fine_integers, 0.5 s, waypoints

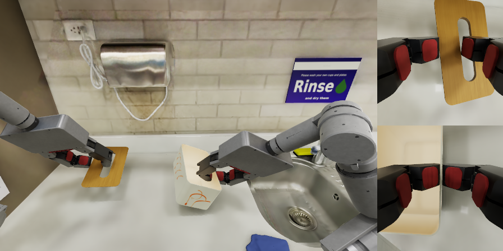R 638 -79 75, 46 48 -75, 11 -86 -49, 1. L 697 362 104, 51 -14 -85, -7 -99 12, 19. Base. Camera 124 -1 547, 90 -1 -44, -2 -100 -1
63783,-7900,7498,-25307,245,-6554,144,69672,36249,10374,28953,-466,8094,1944,0,0,0

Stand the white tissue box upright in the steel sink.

63438,-19838,7245,-26112,-130,-6816,0,70319,28782,8857,30093,-1635,7428,1035,0,1,-10
